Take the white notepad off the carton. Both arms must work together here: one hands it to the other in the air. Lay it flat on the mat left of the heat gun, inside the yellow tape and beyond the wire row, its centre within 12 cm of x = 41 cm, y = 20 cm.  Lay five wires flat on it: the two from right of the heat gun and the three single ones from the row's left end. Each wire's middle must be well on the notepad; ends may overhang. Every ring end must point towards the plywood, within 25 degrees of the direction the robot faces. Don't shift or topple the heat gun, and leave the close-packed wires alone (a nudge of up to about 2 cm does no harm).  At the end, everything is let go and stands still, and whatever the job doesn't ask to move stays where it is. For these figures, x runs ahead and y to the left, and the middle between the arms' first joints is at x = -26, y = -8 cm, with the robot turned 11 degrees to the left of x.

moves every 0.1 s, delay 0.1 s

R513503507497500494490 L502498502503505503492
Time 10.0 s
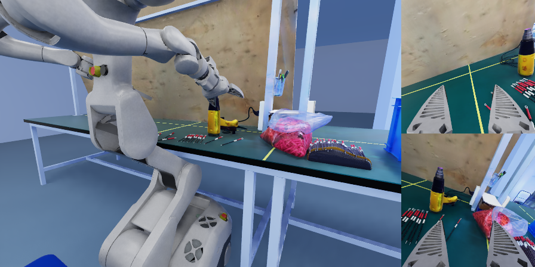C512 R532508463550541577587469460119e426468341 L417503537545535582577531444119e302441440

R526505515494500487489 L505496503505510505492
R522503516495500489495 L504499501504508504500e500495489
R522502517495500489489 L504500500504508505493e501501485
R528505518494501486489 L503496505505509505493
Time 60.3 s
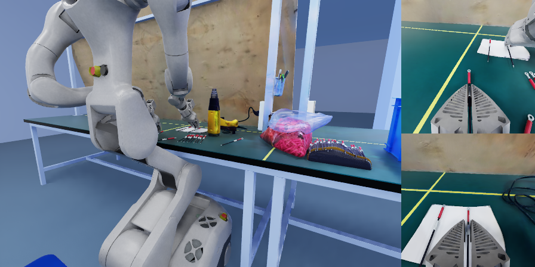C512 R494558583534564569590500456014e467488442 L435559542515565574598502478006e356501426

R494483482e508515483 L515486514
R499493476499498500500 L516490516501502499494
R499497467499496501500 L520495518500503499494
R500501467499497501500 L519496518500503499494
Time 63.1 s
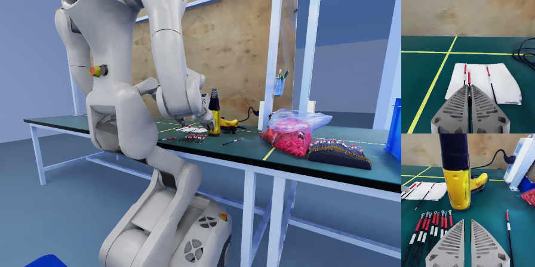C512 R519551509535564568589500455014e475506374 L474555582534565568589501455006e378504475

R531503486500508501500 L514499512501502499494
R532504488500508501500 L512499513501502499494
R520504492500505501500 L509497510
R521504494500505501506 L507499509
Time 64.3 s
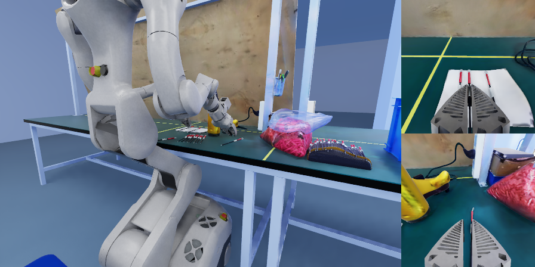C512 R545556502549565559577500436019e474507378 L481559590536565567588500452006e383500484

R509503499501502500500 L504499504
R508502499 L504499503
R508502499500502500500 L503499503
R505502498 L503498502
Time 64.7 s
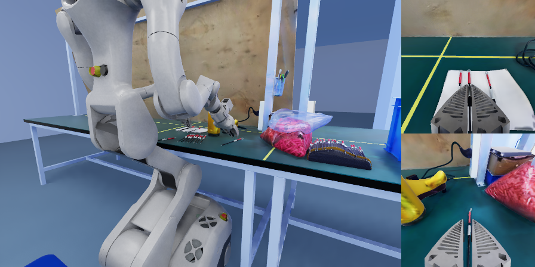C512 R548557502550565558576501435019e474507378 L481560592536565567588500452006e383499485

R504502499 L503499503
R503504499 L503499503
R502504500 L503499503
R501502500 L503498502
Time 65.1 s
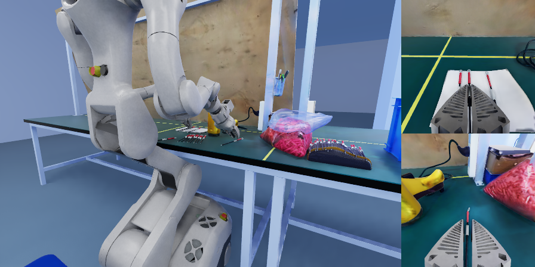C512 R549559502551565557575500434019e474507379 L482561592536565567588500452006e384499485

L502497502
L502497501
L502497501
L502498501
hold
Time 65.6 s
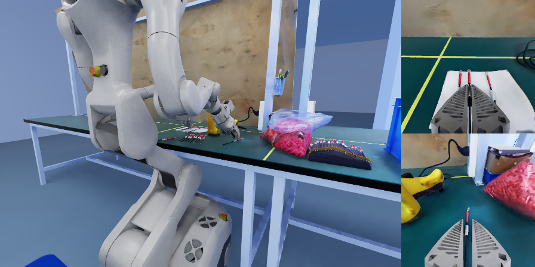C512 R549559502551565557575500434019e474507378 L482560592537565567588500452006e384499485

hold
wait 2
L500500500500500500514
L500500500500500500506
L500500500500500500508
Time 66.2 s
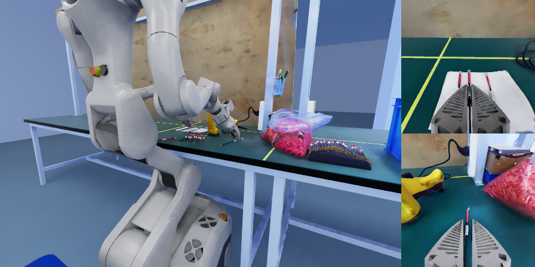C512 R549559502551565557575500434019e474507378 L482560593537565567588500452013e383499485

hold
L494486489
L489472479500501500500
L486484468499504501500
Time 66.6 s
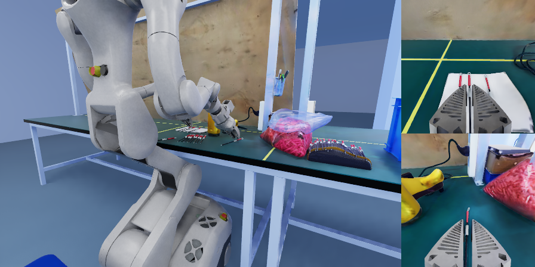C512 R549559502550565557575500434019e474507378 L481555591537564568588500452014e382500484

L485498463499506501500
L483504462499506501500
L487505473499504501500
L488507473499504501500
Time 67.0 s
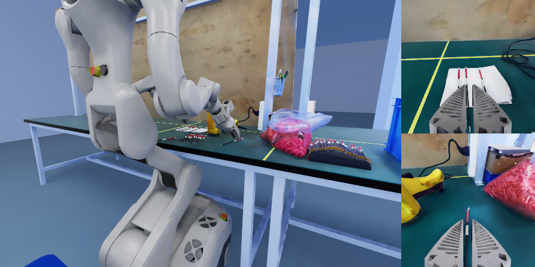C512 R549559502550565557575500434019e474507378 L476551578542564565584501446014e372503476

L487505467499506500500
L484507461499507501500
L487507475499504501500
L488507475498504501500
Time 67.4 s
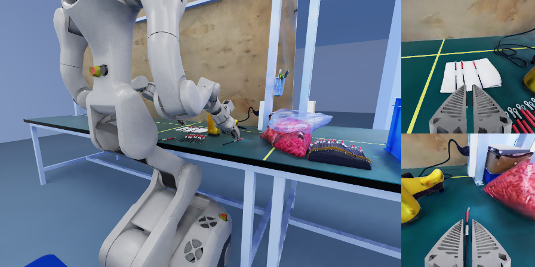C512 R549559502550565557575500434019e474507378 L472551567546563562580501440015e363503470

L487504469499505500500e470494490
L484506462499506501500e464492487
L486505474500504501500
L488504474499504501505
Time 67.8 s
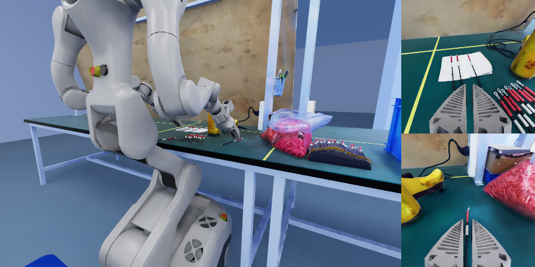C512 R549559502550565557575500434019e474507378 L467553555550564558575501434015e351501465

L487503468499506500505
L485505463499507500500
L488505474499504501500
L488504473499504501500
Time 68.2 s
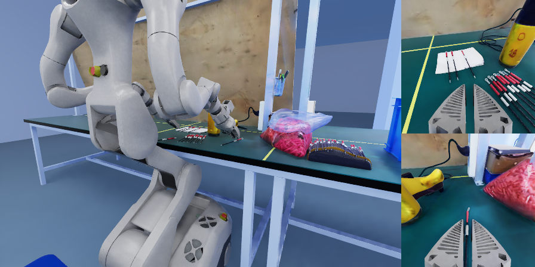C512 R549559502550565557575500434019e474507378 L463553545554564554570501429019e342497461

L486503468500505500500
L484505463499506500500
L488505474499504501500
L488504474500504501500
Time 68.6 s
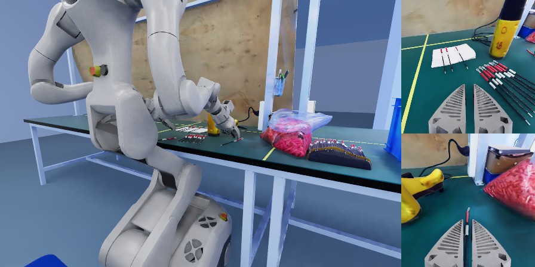C512 R549559502550565557575500434019e474507378 L459553534558564550565500424019e333492456

L487502469500506500500
L485504466499506501500
L488505474499504501500
L490507480
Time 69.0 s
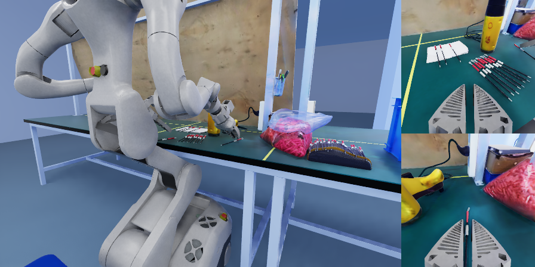C512 R549559502550565557575500434019e474507378 L454554521562564546559500420019e324485452

L491508483500501500500
L493508483
L494508485499501501500
L494507489e493492500
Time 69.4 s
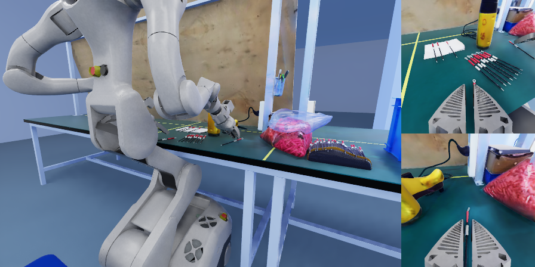C512 R549559502550565557575500434019e474507378 L451556516562564545558500419019e321482449

L495505492500501500500
L496505492
L496505492
L497504494
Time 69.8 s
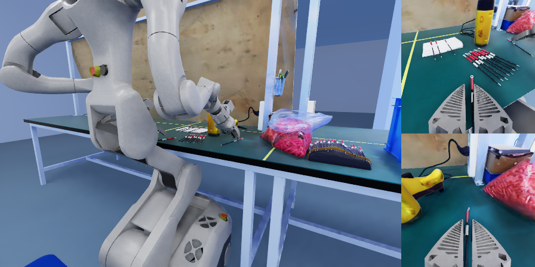C512 R549559502550565557575500434019e474507378 L450557514563564545557501418019e319480449

L497505495
L497505495
L497504496
L498503498
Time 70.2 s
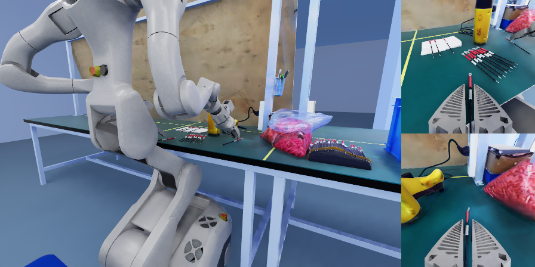C512 R549559502550565557575500434019e474507378 L450559512563564544557500418019e319479448

L498502499
L498501500
L498501500
L498501500
hold
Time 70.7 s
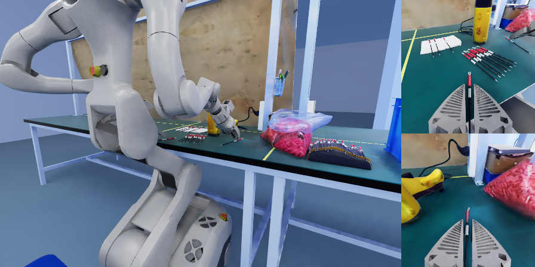C512 R549559502550565557575500434019e474507378 L450559511563564544557500418019e318479448

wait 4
R499504500500500500496 L502502501
R498507501 L503503501
R499508500500501500500 L504502502
R500505499 L503501502500501500500
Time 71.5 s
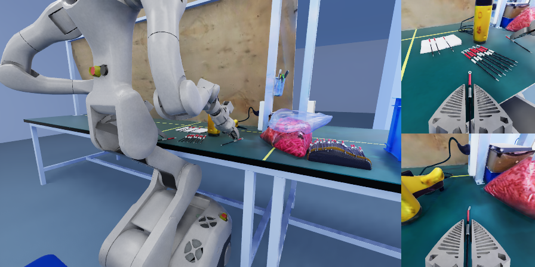C512 R549560502551565557575501434016e474507378 L450560511562564544557501418019e319479448

R499502499 L502503500500501500496
L501505499
L502504499
R501502500 L502504499
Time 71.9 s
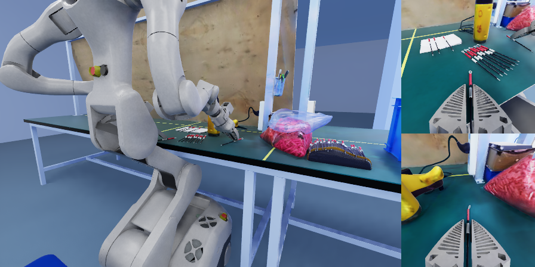C512 R548561502551565557574501433016e473507378 L450562512562565544557501418015e319480449

R501504500 L502504499
R500503500500500500484 L502502499499500500485
R499501500500500500484 L502501499499500500485
R499501500500500500494 L501501498499500500494
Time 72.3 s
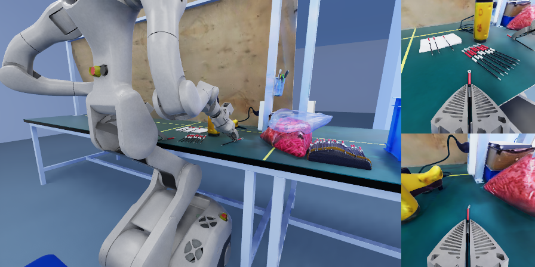C512 R549562502551564557574501433006e473507378 L450562512562564544557501418006e319480449

R499501500500500500494 L501501498500500500494
R500501499499500500494 L501501498500501500494
L501501498
L501501498
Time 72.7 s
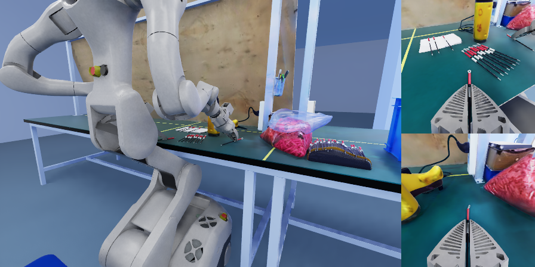C512 R549562502551564557574501433006e473507378 L450562512562564544557501418006e320480449

hold
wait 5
R498497497 L505489507499499500494
R496493495 L509477515
R496493497 L508478515
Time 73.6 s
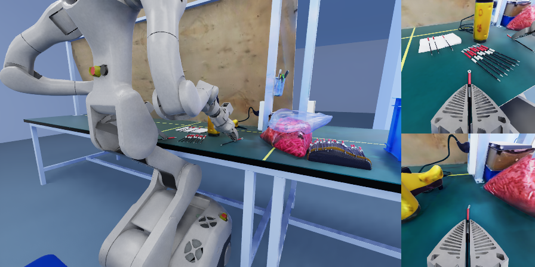C512 R548561501551565557574500433006e473507378 L451560513562565543557500418006e321481450

R497493496 L511488520501497499494
R497492495 L514494529500495500494
R497491495 L517494535500494500494
R498493496 L513494526501495499494
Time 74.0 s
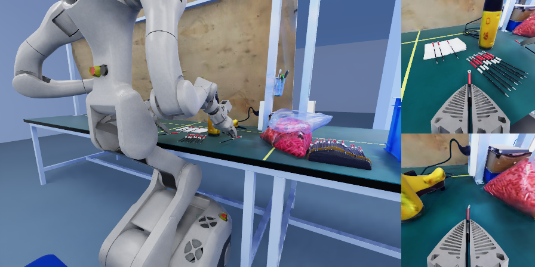C512 R546558500551565557574500433006e472506377 L455556522560565546561500421006e326487453

R496494497 L514496525501495499494
R493494497500499501494 L515499530500494500494
R490493497501498501494 L518496535500494500494
R494495498 L513496523501496499495
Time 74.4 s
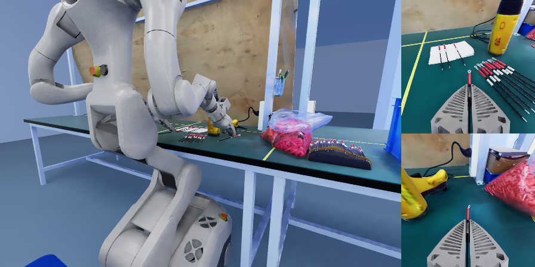C512 R543555499550565558575500434006e471506376 L462556535555565552568501427006e337495457

R491497499500498500494 L513496523501496499494
R486496500500497500494 L514498529500494500494
R482496500500496500494 L517496535500493500495
R489498500 L514496522500496499495
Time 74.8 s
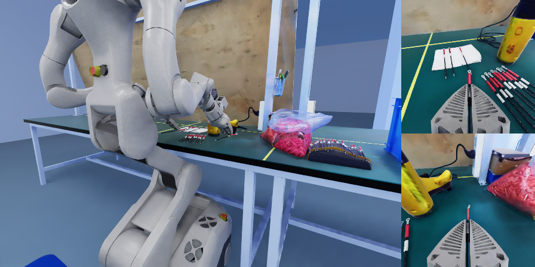C512 R539554499548565559577501436006e470506373 L466555544552565555572501431006e346499461

R488499500500497500494 L514496522501496499495
R483498501500495500494 L515498528500495500495
R481497501500495500494 L517496535500494500495
R488498500500497500494 L513496526501496500495
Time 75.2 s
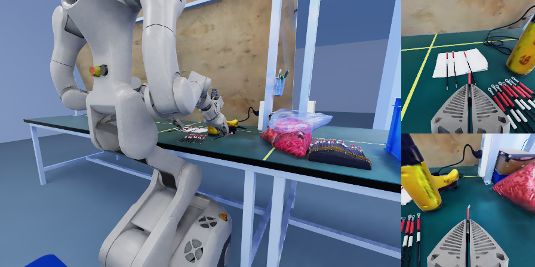C512 R533554499545565562580501440006e470505370 L471555554549565558577500436006e356502466

R486499501500497500494 L513496525501495500495
R482498502500495499494 L514497531500494500494
R479497502500495499494 L519495534500494499495e529498522
R487497501500497500494e496499497 L513496525501495499494
